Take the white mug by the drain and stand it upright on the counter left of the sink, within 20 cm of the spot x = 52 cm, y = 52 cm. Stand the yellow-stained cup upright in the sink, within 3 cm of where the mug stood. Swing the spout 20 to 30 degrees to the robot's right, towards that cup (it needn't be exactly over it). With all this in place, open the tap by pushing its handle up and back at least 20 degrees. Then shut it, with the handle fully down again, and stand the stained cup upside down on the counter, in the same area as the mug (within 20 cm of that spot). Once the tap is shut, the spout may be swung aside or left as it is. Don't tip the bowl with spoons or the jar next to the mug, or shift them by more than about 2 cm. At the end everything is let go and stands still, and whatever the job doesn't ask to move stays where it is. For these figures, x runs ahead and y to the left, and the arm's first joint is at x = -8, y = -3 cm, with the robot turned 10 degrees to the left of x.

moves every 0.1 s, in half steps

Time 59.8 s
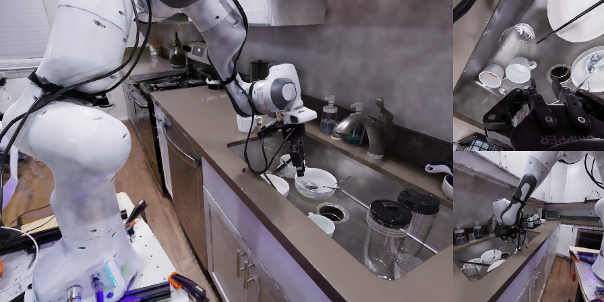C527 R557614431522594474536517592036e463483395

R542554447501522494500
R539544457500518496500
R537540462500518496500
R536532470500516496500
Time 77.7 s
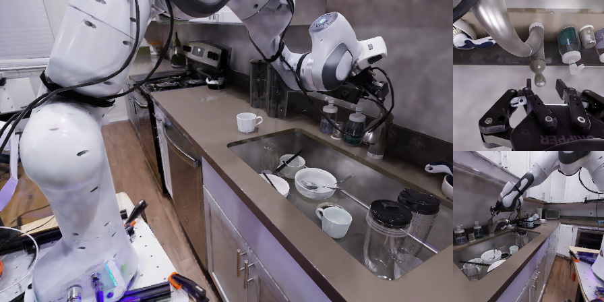C527 R615558452569565533456501590050e479484377

R540526515
R537522514
R534518512
R533518510
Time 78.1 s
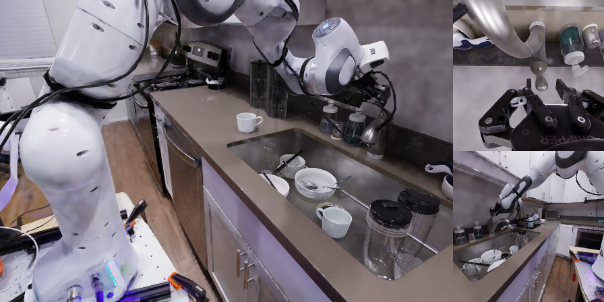C527 R618560453569564533456501590050e482487379

R533518510
R530516510
R525514510
R521512508
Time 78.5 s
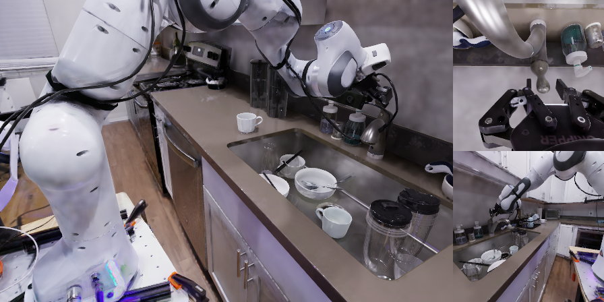C527 R620561453569564533457501590050e483489379

R519510507
R516508506
R515508505
R514508503
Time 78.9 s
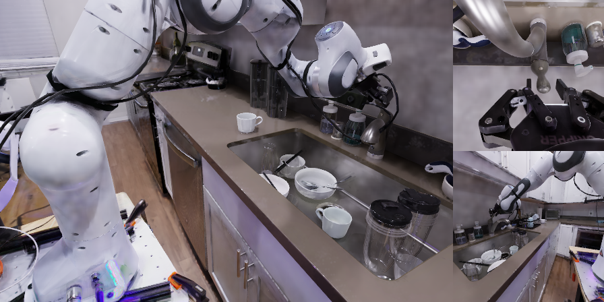C527 R620562454570564533457501590050e483490379

R512508504
R508508505
R505504504
hold
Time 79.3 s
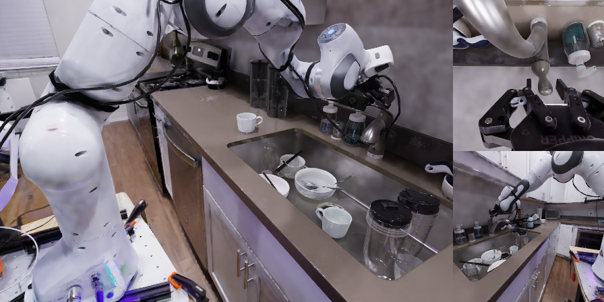C527 R622563454569564533457501590050e485492380

hold
hold
R496500498
R496500498
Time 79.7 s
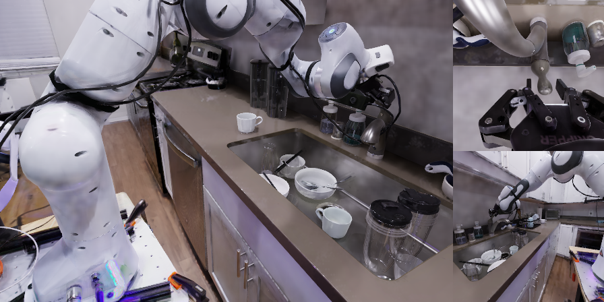C527 R622563455569564533456501590050e485492380

R496500498
R496500498
R496500498
R496500498
R496500498
R496500498
R496500498
R496500498
R496500498
R496500498
R496500498
R496500498
R496498498500500500460
R496498498500500500460
R497496499499500498460
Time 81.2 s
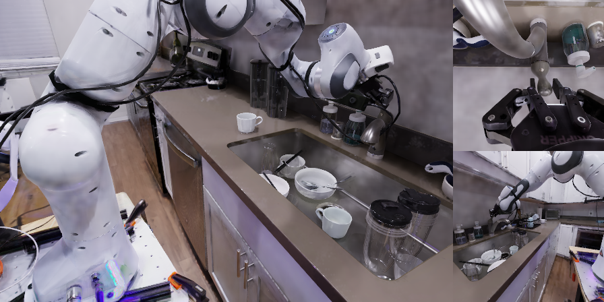C527 R622563454569564533456501590033e485492380

R499498498499500498463
R500498500499500498472
R500498500499500498474
R500498500499500498474
R500498500499500498474
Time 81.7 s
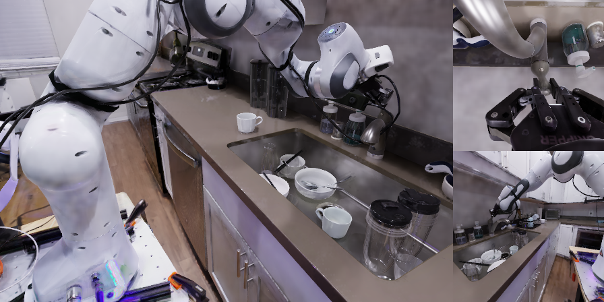C527 R622563454569564533456501590026e485491380

hold
hold
hold
hold
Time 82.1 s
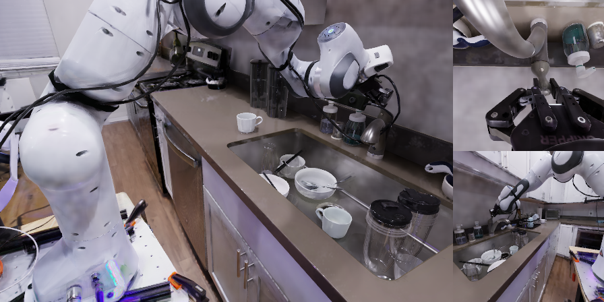C527 R622563454569564533456501590026e485491380

R510490505
R521482510
R534476516
R544470522
R555466527
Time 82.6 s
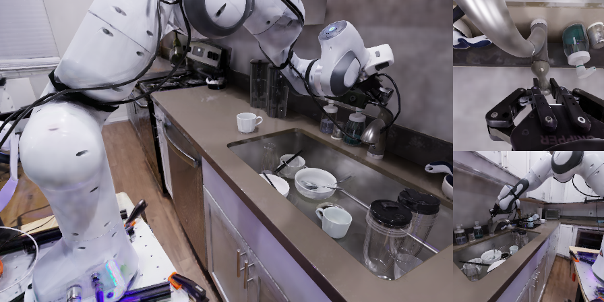C527 R622563455568566531457502590026e485492380

R564462530
R569462534506498494490
R572464535507498493490
R567470531509498492490
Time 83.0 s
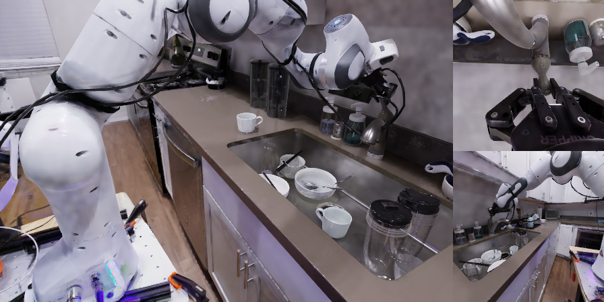C527 R625560456568567530456503590026e486494381

R564476530510500494490
R560480528508500495490
R559482526508500495490
R559484526508500495490
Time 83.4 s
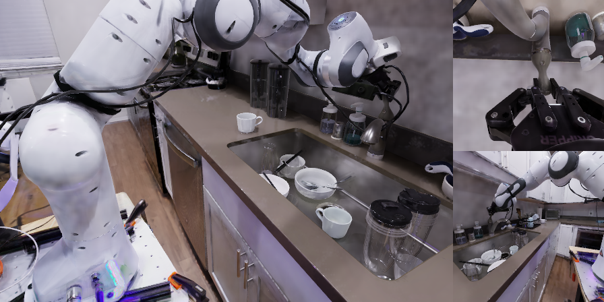C527 R629559458568567531456504590026e488497382

R558486525508500495490
R558488525510500496490
R552490522510500496490
R545492519510500496490
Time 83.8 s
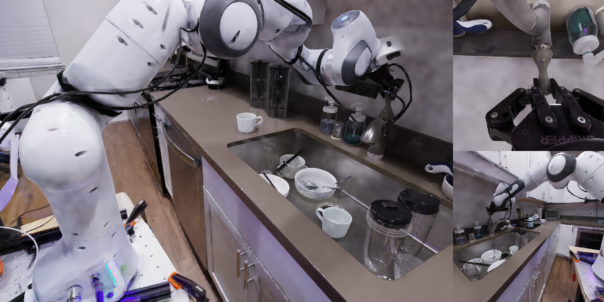C527 R631558460568566531456503590026e489500383

R540494515508500495490
R537494514508500497490
R535496514508500497490
R534496512508500497490
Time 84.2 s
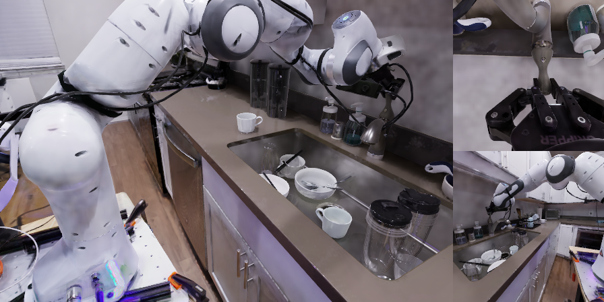C527 R632557460568566531456503590026e490501383

R534496512508500497490
R531496511508500497490
R531496511508500497490
R510500501508500497490
R489502490508500497490
R475508483508500497490
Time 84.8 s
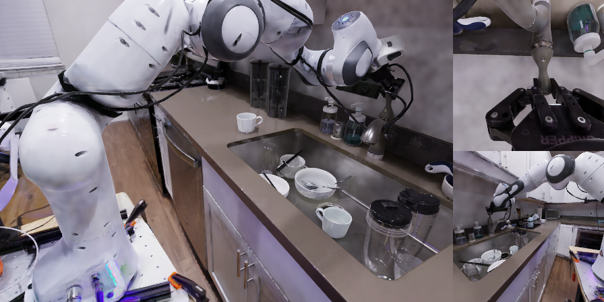C527 R632557460569565532456503590026e490500383

R462514477506500498490
R454520472
R447524469
R447530469502502506490
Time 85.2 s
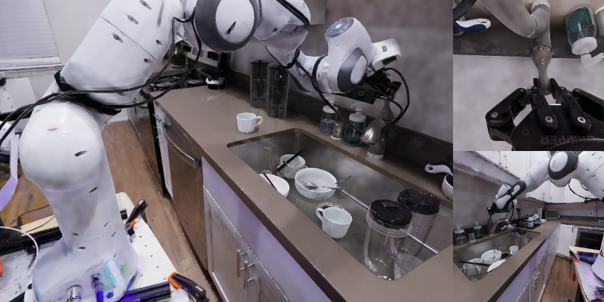C527 R628559458571562534455503589026e488496381

R447532469502502506490
R452534473502502506490
R456534476500502507490
R460532478500504507490
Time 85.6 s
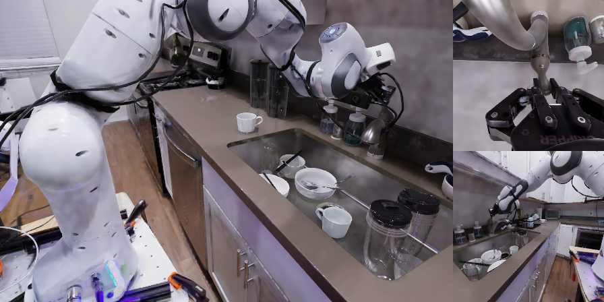C527 R624561456571562534455502589026e485493380

R463532479500504507490
R466530479500502507490
R467530481499502506490
R470528483
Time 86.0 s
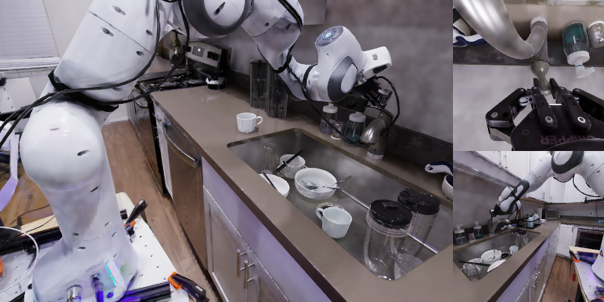C527 R622563454571562534455502590026e484491380

R500500500500500500490
hold
R501500502
R504500502
R505500504
R508500505
R508500505
R510500505
R511500507
R511500507
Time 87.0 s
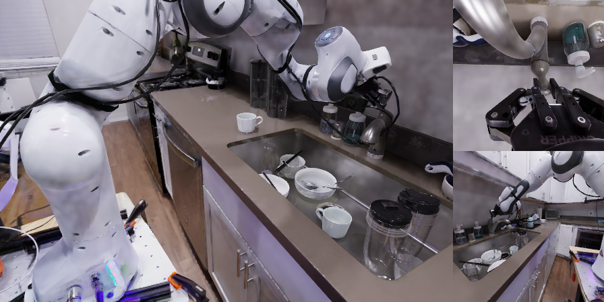C527 R622563454571562534456502590026e484491381

R511500507500500500524
R511500507500500500524
R511500507500500500524
R511500507500500500517
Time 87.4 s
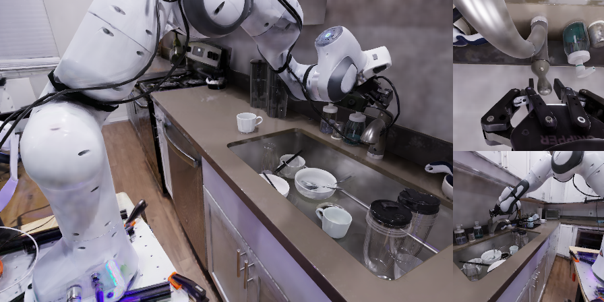C527 R622563454571562534456502590046e484491381

R511502507501500502508
R510504508
R509506506
R507508507
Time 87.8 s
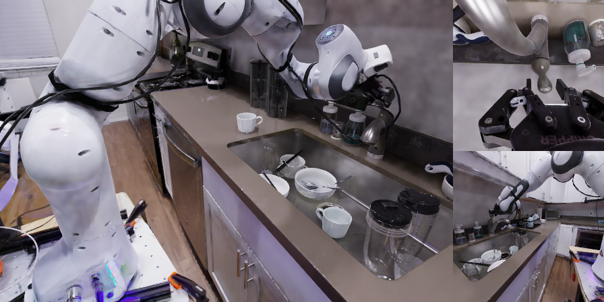C527 R622562455571562533456502590051e484492381

R506508506
R506506501
R504502500
hold
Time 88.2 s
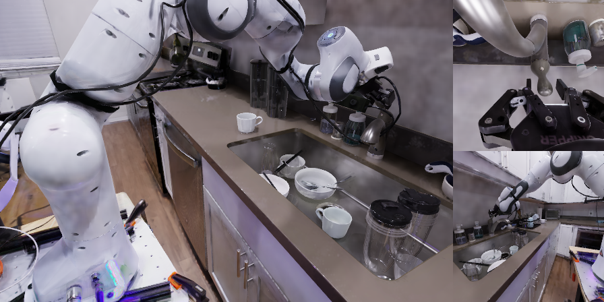C527 R623563455570562534456501590051e485493381

R475484490499500503500
R448470481497500507500
R422458471495502510500
R395468462494502516500
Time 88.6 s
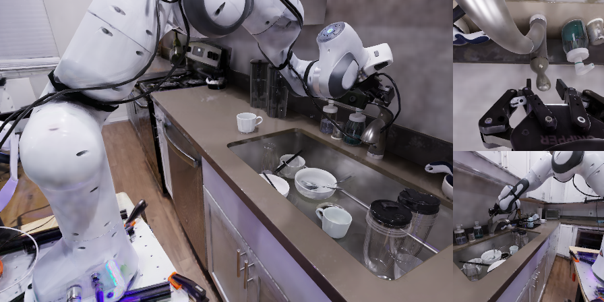C527 R621560455570563534456501590051e483490380

R376482458491502520500
R363500456489502524500
R387508463491502520500
R387514463493502519500
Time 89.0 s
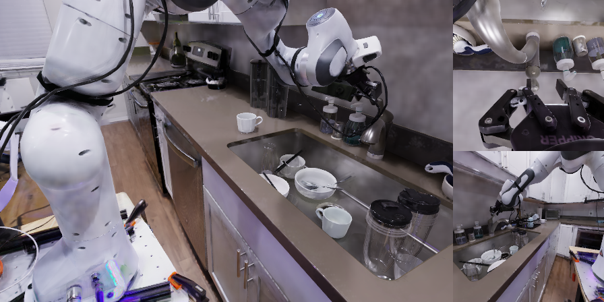C527 R608559452564570531455502589051e475481377

R387520460493504519500
R378524457492504521500
R398516463494504516500
R402524461495506518500
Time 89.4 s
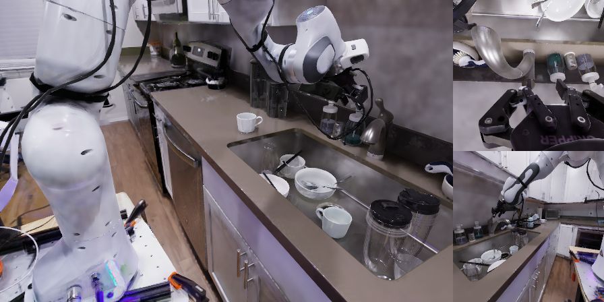C527 R597563450558576529454502589051e470476375

R402536458493508519500
R398550455491508520500
R417538463495508515500
R426544462496510512494
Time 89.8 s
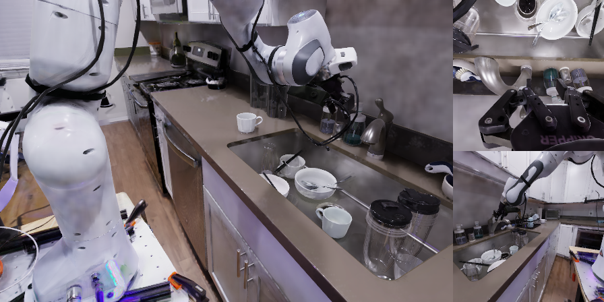C527 R587569447552582525454501589051e466473374

R431554458496510512494
R431568454494510513494
R442552461495508510500
R447556460495510510500
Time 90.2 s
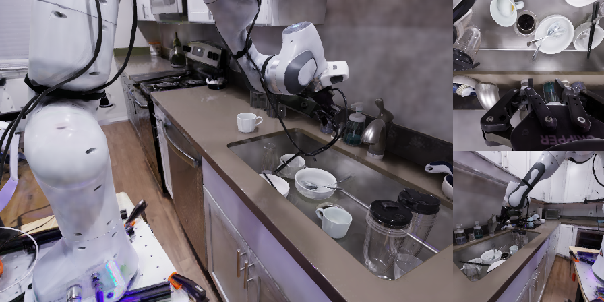C527 R581578445547585522456501590044e465473374

R450560463495510508500
R448574462495512510500
R458560467495510508500
R466566469495512508493
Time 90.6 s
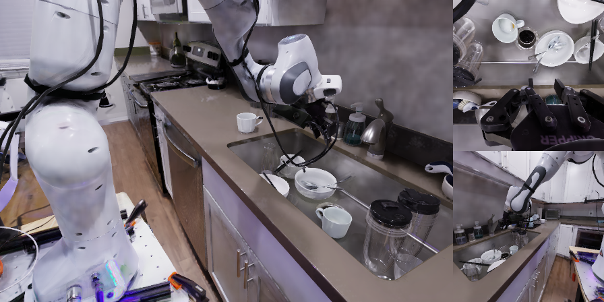C527 R575588441543588519458501591044e466473375

R475572468494514506493
R476584466493518507495
R480566472496514505500
R490568473493518504500
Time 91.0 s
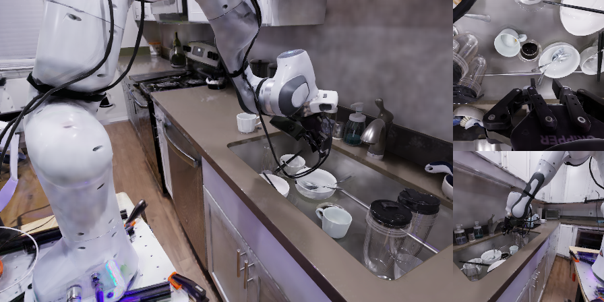C527 R572599438539591513463503593037e468476378

R501570471493522504500
R510580467490526504500
R511562476492522503500
R520566475490524504500
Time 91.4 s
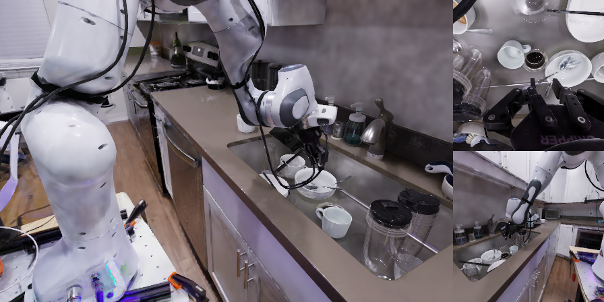C527 R571611434536593506472505596037e472481384

R529568475489528505500
R534570471488530503500
R530558476489526502500
R528554480491524501500
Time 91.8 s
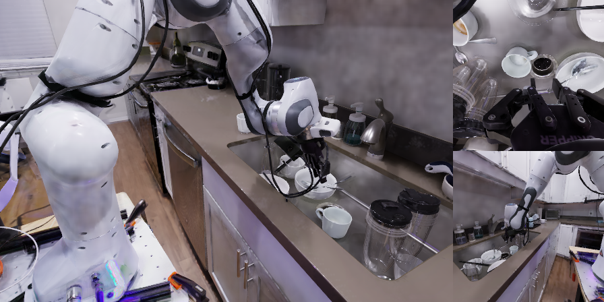C527 R574621431533594498482509598037e476488389

R524546482491522501500
R523538483493520500500
R521532484493520500500
R518526484494518499500
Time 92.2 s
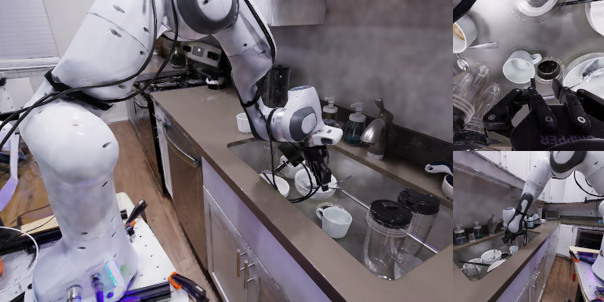C527 R577627430531595493488511599037e478493392

R516520485494516499500
R514514484496514498500
R512512485496514498500
R510512486496514498500
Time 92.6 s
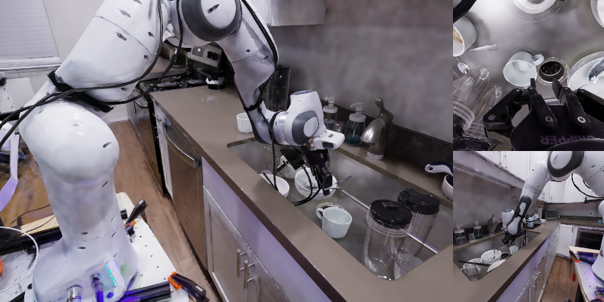C527 R578631429530595490492513599037e480496394

R510512486494514499500
R509506487496512498500
R507500489496510498500
R505496490498508497500
